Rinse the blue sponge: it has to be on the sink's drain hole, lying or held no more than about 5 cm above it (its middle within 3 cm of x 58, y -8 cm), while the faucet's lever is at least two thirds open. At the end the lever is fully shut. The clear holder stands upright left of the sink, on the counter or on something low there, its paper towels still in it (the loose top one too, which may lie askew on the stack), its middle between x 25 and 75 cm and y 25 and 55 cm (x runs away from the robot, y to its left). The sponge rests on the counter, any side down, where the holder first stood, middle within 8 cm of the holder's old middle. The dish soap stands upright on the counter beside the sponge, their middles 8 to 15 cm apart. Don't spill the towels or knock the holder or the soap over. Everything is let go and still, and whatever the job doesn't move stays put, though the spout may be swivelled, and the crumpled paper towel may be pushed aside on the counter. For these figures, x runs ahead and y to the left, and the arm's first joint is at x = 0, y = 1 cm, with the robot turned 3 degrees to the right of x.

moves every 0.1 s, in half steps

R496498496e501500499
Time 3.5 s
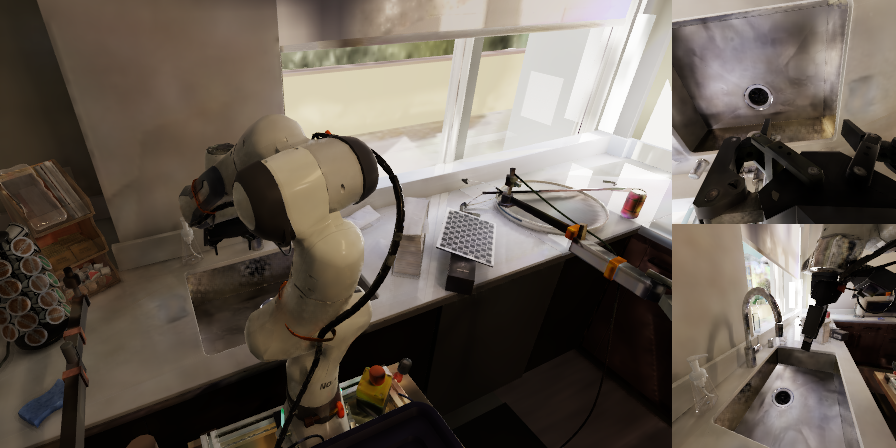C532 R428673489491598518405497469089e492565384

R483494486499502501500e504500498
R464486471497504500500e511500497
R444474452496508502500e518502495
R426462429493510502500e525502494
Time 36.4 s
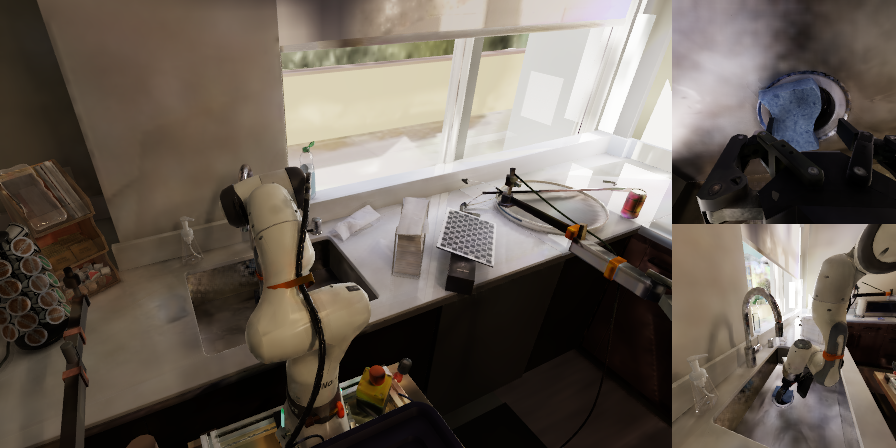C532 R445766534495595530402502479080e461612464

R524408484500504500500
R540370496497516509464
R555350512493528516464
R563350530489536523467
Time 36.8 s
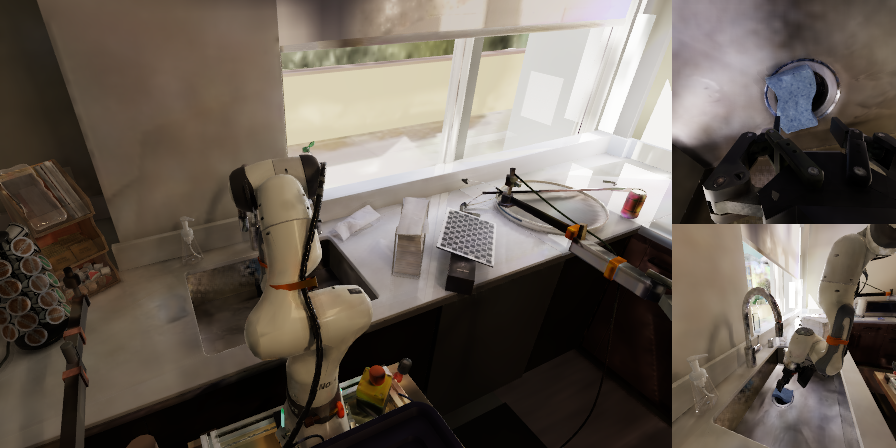C532 R448751535493595529401496488061e472601461

R569356544488540527478
R569368549488542530488
R563380550488542530500
R552390547487542531500
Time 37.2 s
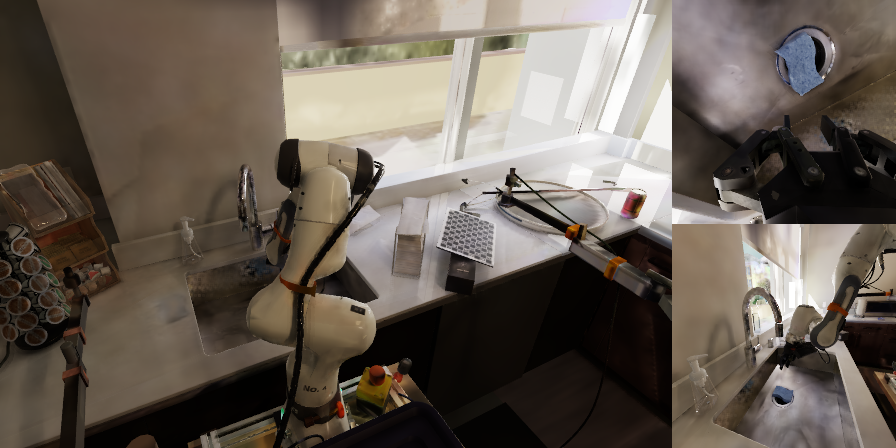C532 R458731544486595527402482511044e498590455

R543394547487544534500
R536394552487544534500
R534394560488544533500
R524396567489544534500
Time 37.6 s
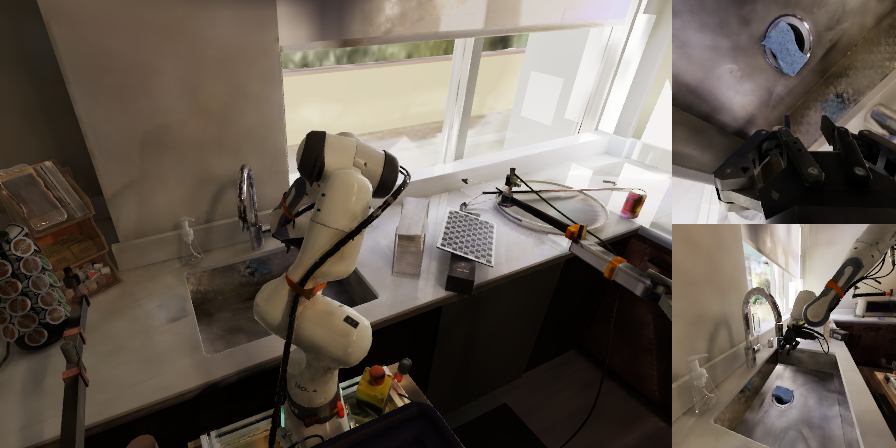C532 R464715550477594525411469534044e509586448

R516398573489546534500
R502402576488546536500
R490406579488548536500
R475410581488550538500
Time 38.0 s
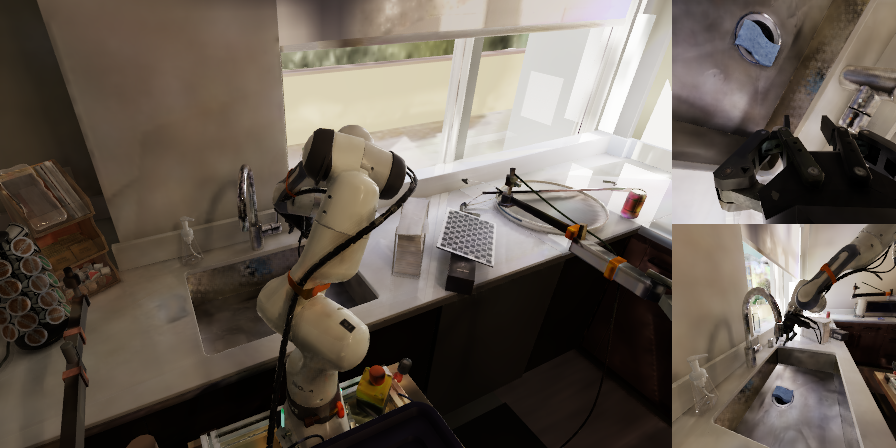C532 R464702558469591526426460554044e511584445

R464416584488552538500
R451422586488552538500
R445426589488552538500
R437430592487552540500
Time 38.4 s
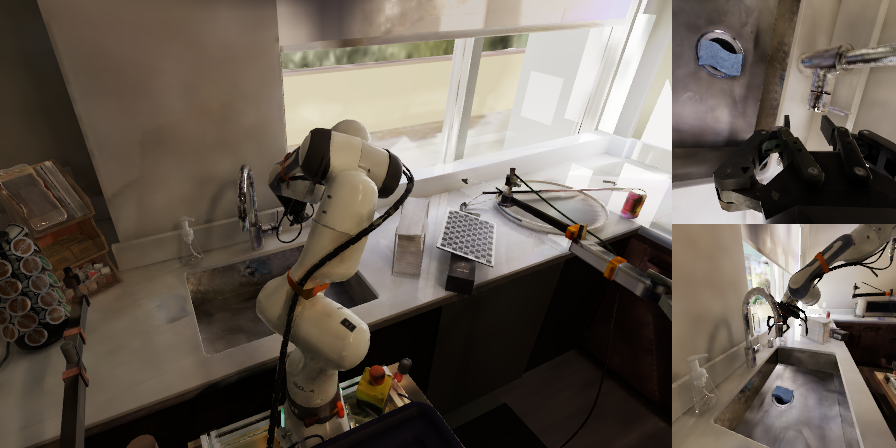C532 R457690567462587530448453571044e509584446

R436434593487552540500
R459458577489538531500
R481478557493524521500
R501496542496514516500
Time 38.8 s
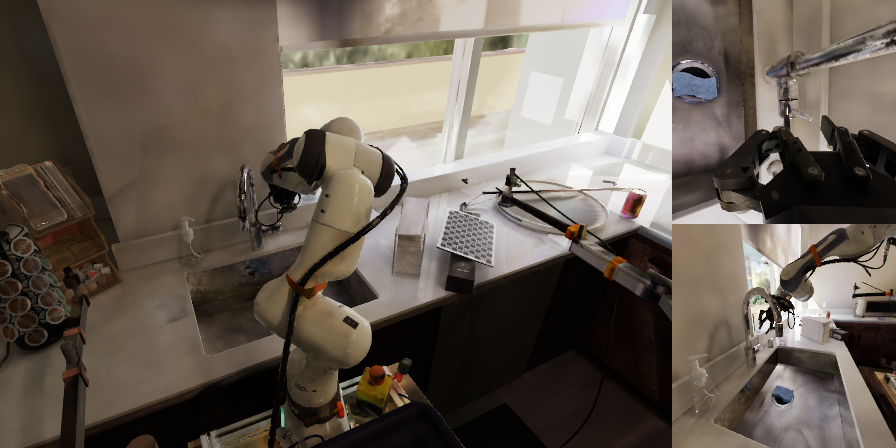C532 R449683574457584533465451580044e507586448

R509502534496510513500
R511502529497508511500
R509500528499508510500
R508498524499506507500
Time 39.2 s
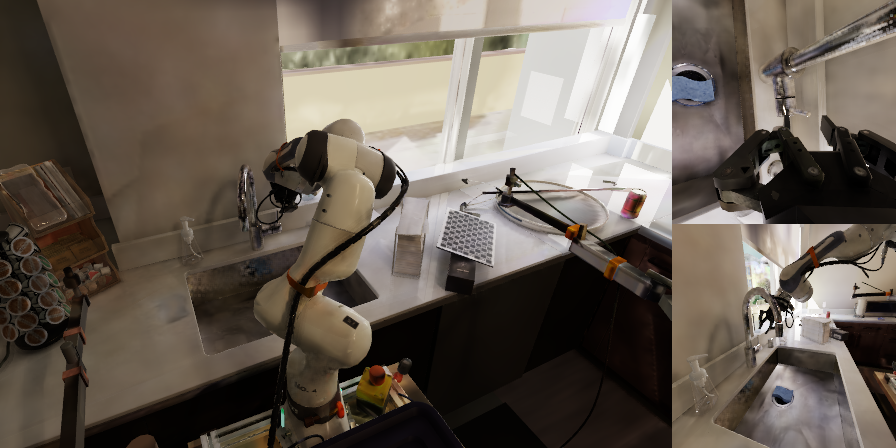C532 R450684576456583534470451582044e507587450

R503500517
R499500510
R497498503
hold
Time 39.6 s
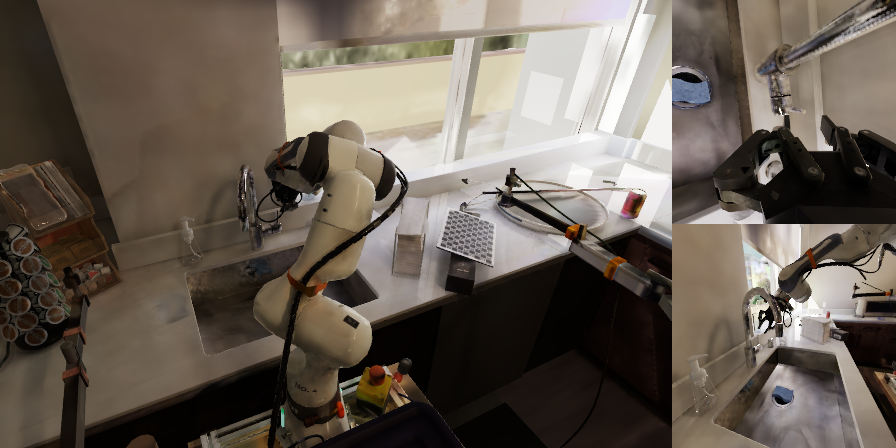C532 R450684578454582534472451582044e508588451

hold
R504500496
R504500496
R504500496
R504500496
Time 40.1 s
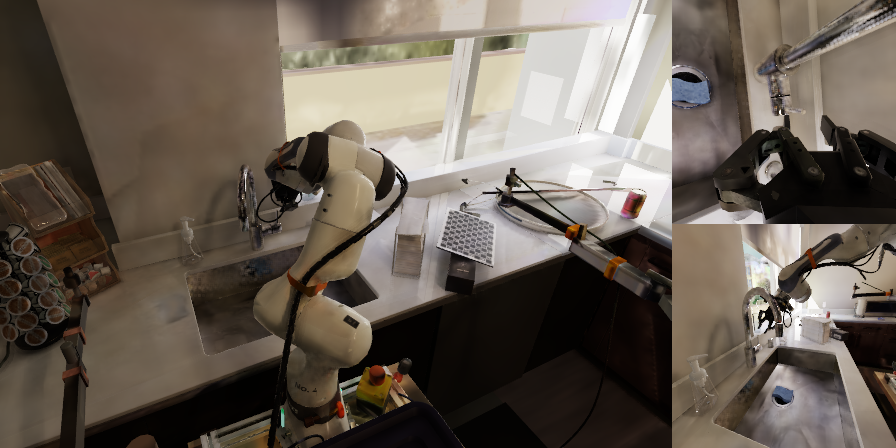C532 R450684578454582534471450582044e507588451

R501500496
R501500496
R501498496
R490518504
R476538513
R465556522
R455566532
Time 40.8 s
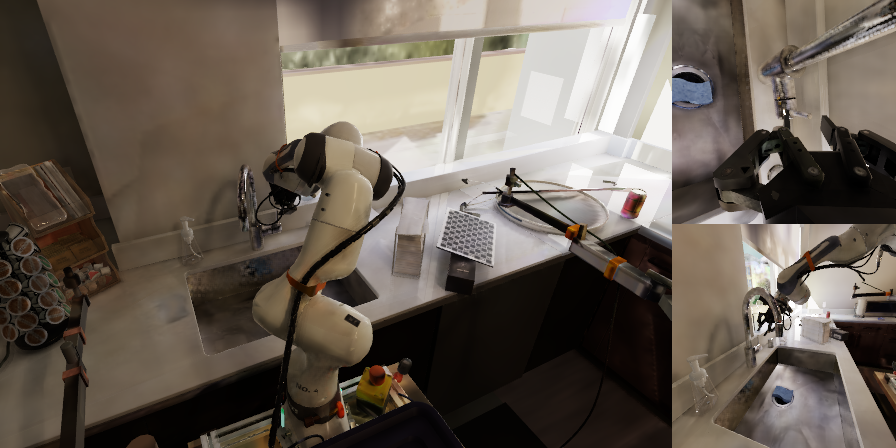C532 R448688578455583532469452582044e506590453

R471562519
R490556502506504503500
R510544484504504501500
R521534473
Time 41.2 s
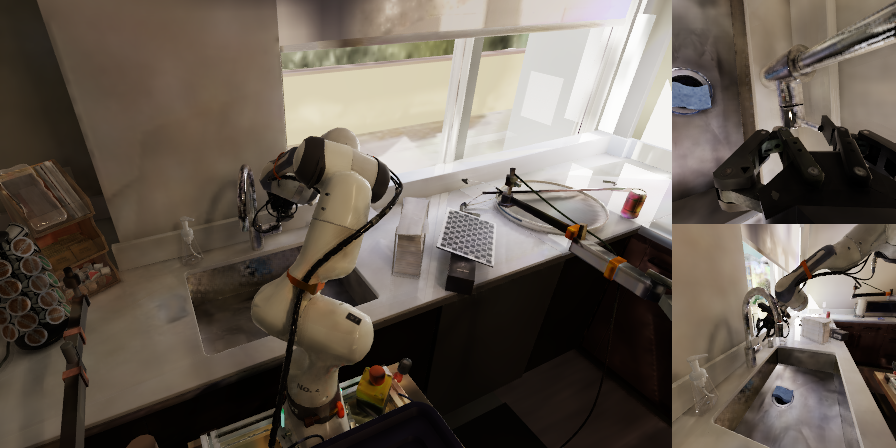C532 R446695577455583532470452583044e506593456

R522528466
R515518470
R512516470
R508512472
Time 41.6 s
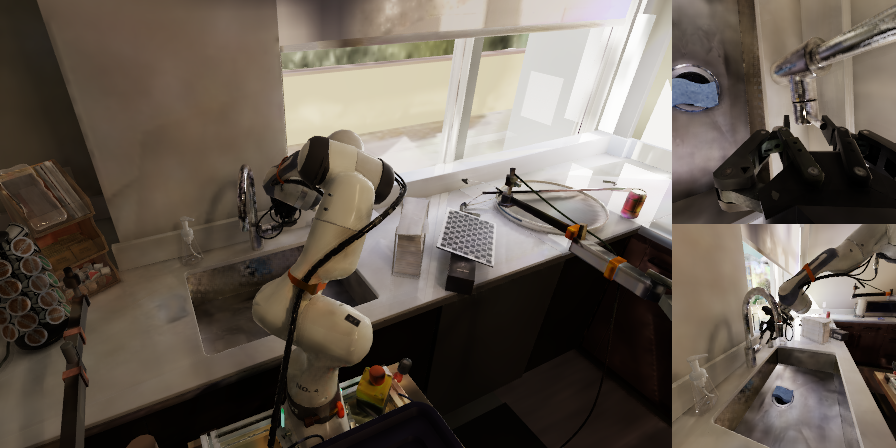C532 R449699574455583532470452583044e508592455

R506510473
R505508474
R507508476
R507508476
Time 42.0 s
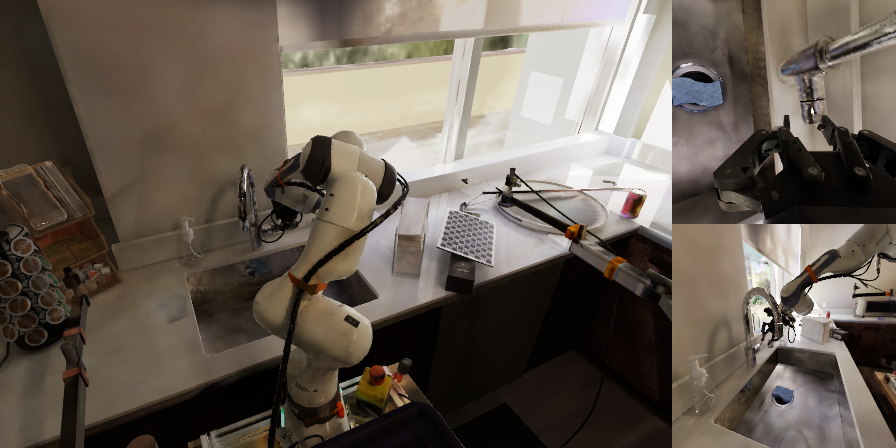C532 R450700572455583532470452583044e509592454

R505508477
R502506480
R501502484
R498498487
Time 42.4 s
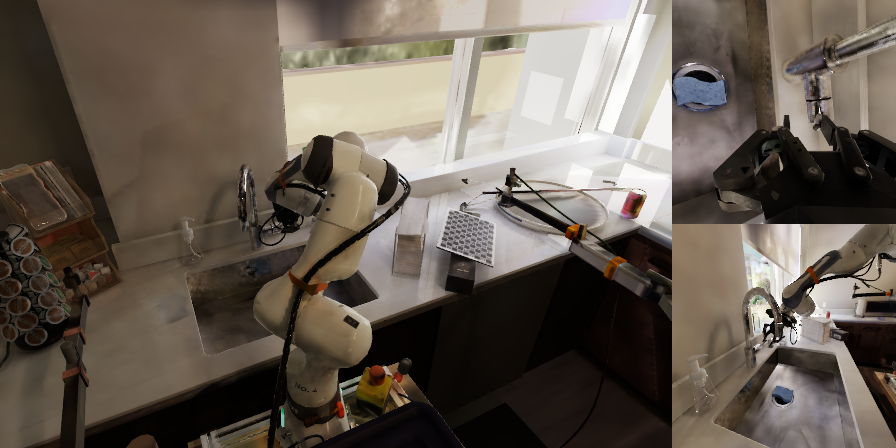C532 R451702570455583532470452583044e510592454

R497496492
R497494492
R497494492
R498494493
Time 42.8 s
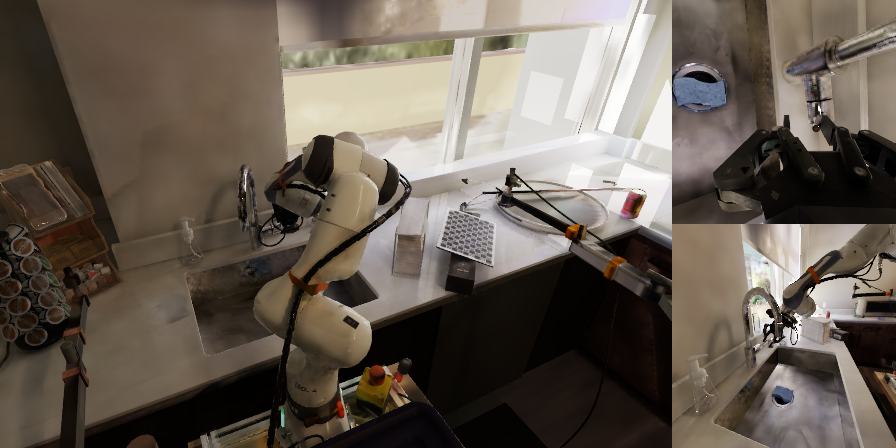C532 R450702570455583533470451582044e510592454

R498496496
hold
hold
hold
